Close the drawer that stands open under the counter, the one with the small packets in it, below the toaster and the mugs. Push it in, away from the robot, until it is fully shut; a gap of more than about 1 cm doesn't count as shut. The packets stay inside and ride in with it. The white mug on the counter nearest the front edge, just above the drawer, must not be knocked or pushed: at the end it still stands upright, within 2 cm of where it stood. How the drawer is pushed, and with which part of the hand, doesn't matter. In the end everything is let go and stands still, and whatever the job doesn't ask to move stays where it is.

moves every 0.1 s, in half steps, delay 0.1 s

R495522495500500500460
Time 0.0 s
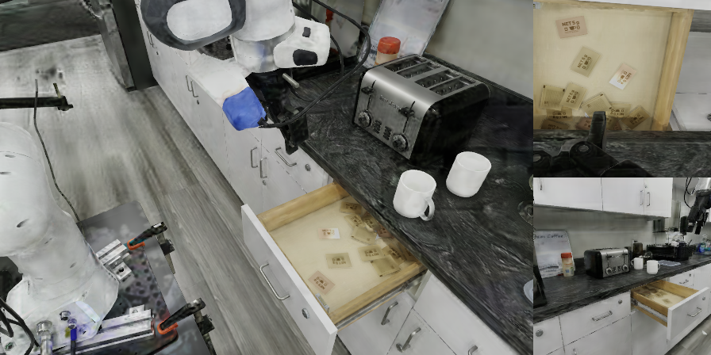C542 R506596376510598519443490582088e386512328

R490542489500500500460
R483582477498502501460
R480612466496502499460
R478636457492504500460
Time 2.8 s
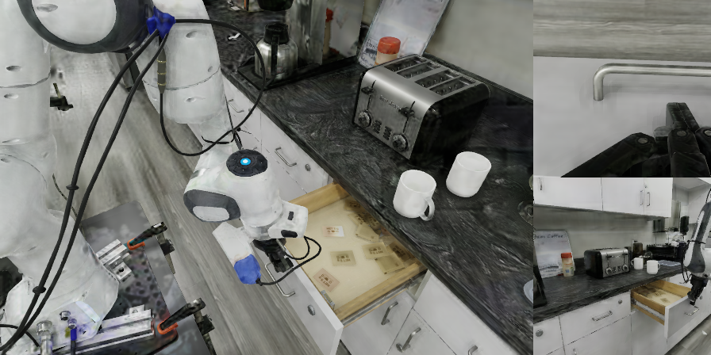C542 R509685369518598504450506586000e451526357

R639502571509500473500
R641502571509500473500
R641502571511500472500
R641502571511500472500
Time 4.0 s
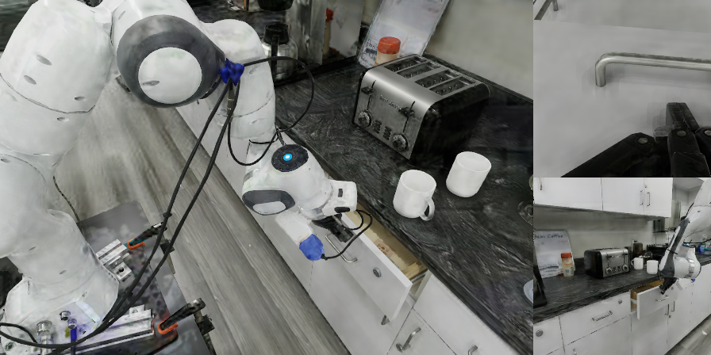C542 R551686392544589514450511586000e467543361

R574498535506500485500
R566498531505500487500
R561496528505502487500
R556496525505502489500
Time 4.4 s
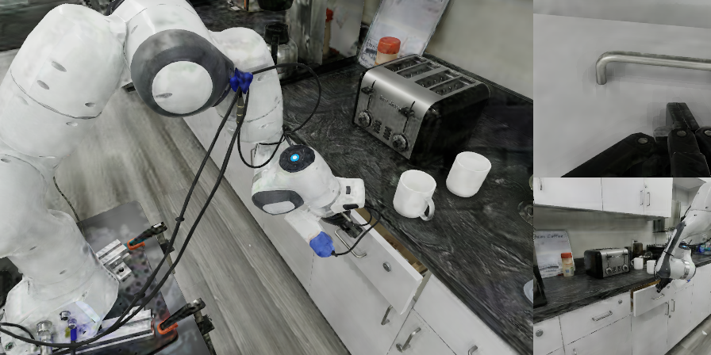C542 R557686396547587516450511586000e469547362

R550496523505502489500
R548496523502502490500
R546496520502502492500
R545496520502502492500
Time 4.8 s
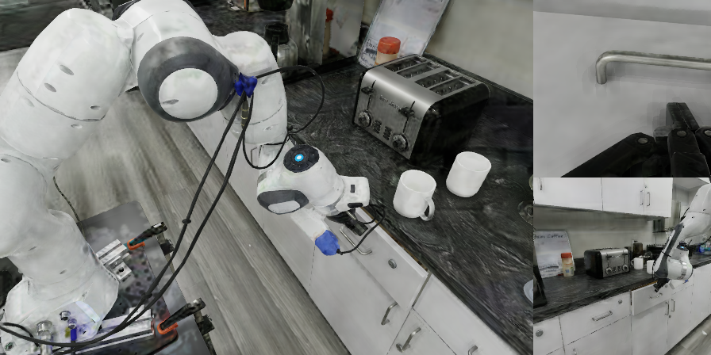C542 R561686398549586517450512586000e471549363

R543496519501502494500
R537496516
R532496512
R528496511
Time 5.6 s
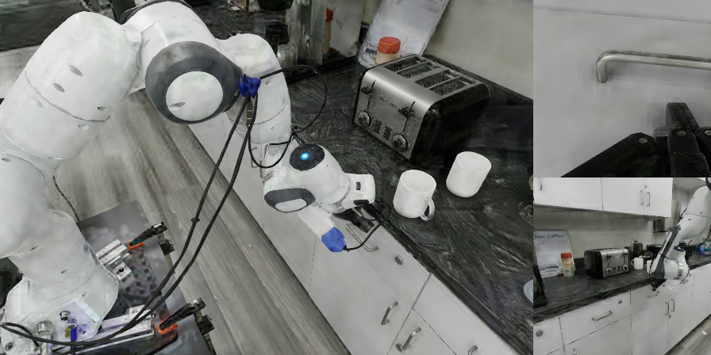C542 R565686400551584517451512586000e471551365

R506498500
R506498500
R506498500
R506498500
R506498500
R506498500
R506498500
R506498500
R506498500
R506498500
R495484495
R485468488
R461440476500500500540
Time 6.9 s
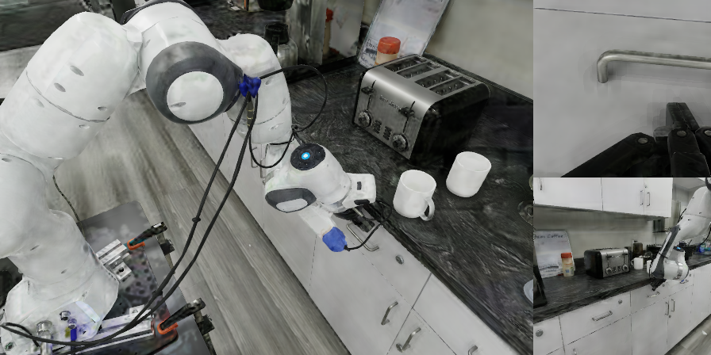C542 R566686400551584517451512586000e471551365

R440414462498500500540
R416388450498500500540
R391380443497500503540
R369380438497498505540
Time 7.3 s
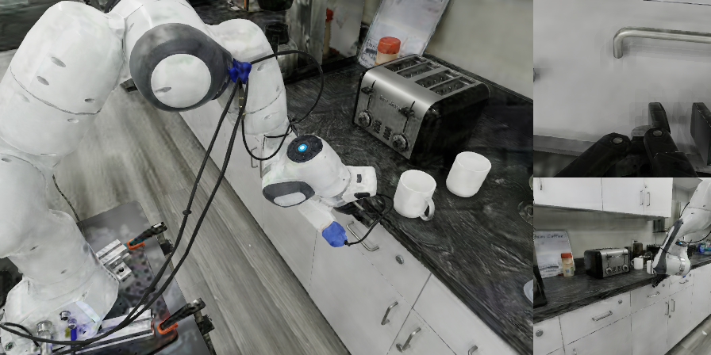C542 R564674397553583517452514587032e465542363

R360382435496498507540
R356388434496498507540
R356396434496498509536
R368414442496498509526
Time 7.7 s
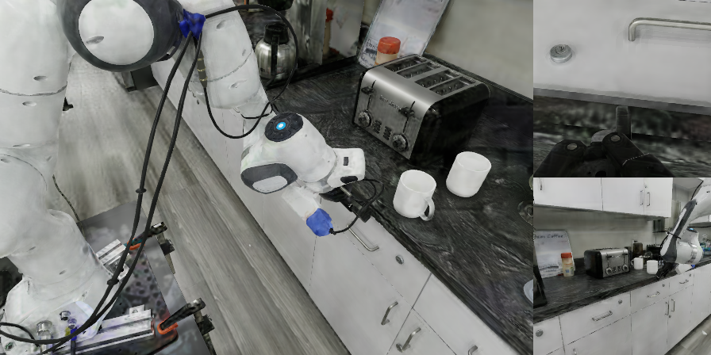C542 R553658391554583516453514587071e453528358

R381432449496496509517
R403460461496496507507
R423482470496496507500
R436500475496496507500
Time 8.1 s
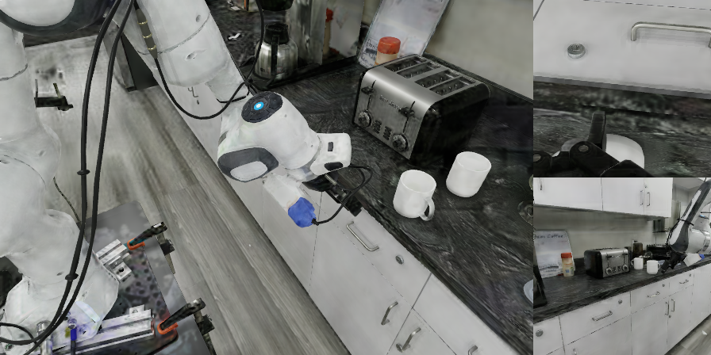C542 R546649387554583516453514587088e442520354

R447508482496496507500
R451510483496496507500
R454508484496498507500
R459506483497498505500
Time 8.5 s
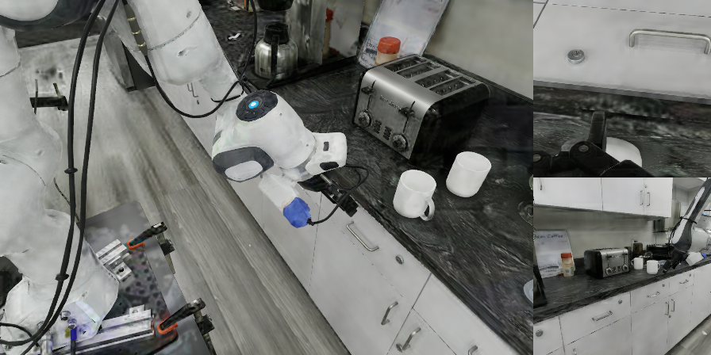C542 R542649386552584516452514586088e439518354

R468504488
R479502493
R489502495
hold
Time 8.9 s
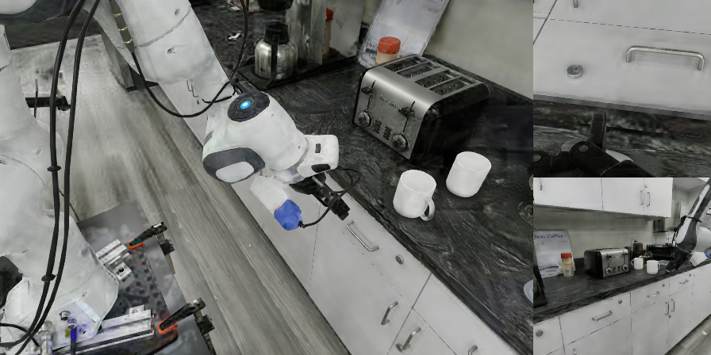C542 R538649384551585515451514586088e437517353

R503502503
R505502503
R505502503
R505502503
R505502503
R505502503
R505502503
R505502503
R505502503
R505504503
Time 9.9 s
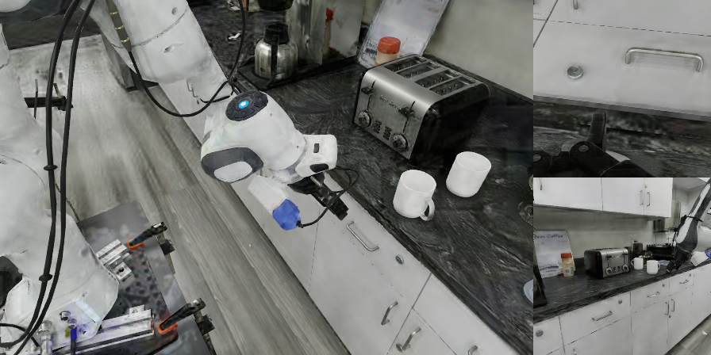C542 R538649384551585515451514586088e437517353

R503504503
R502506500
R502504500
hold
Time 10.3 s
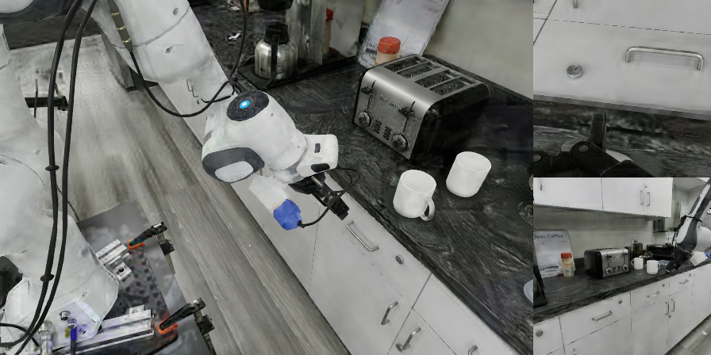C542 R538649384551585515451514586088e437517353

hold
hold
hold
hold
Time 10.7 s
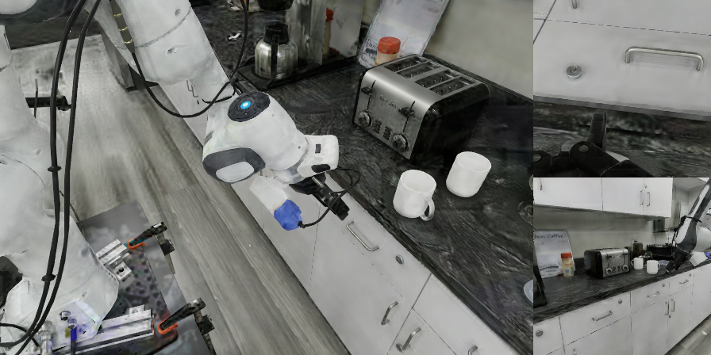C542 R538649384550585515451514586088e437517353

hold
hold
hold
hold
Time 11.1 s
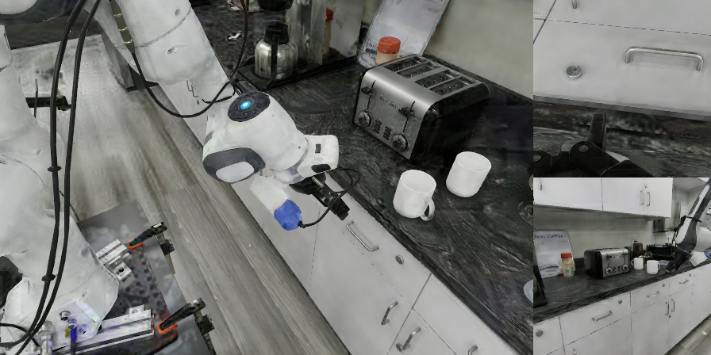C542 R538649384550585515451514586088e437517353

hold
hold
hold
hold
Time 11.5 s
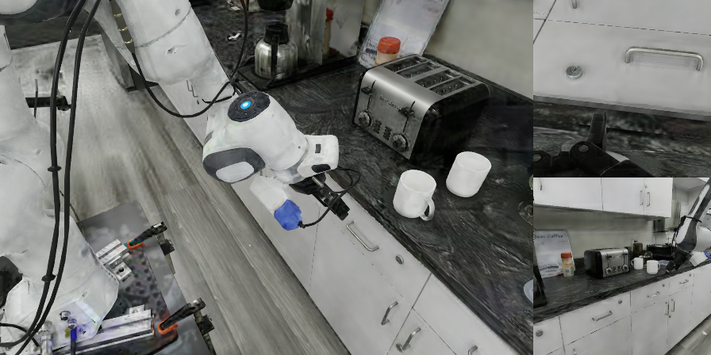C542 R538649384550585515451514586088e437517353

hold
hold
hold
hold
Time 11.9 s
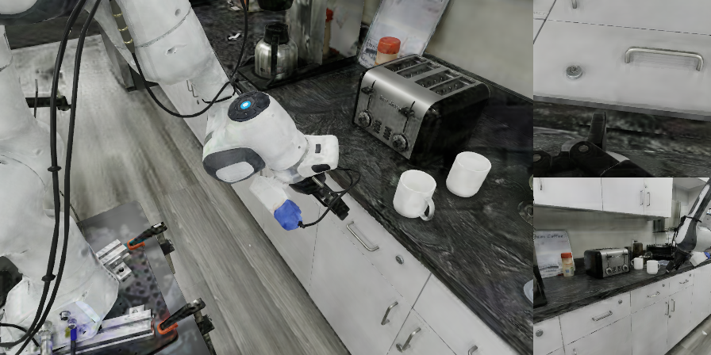C542 R538649384550585515451514586088e437517353

done
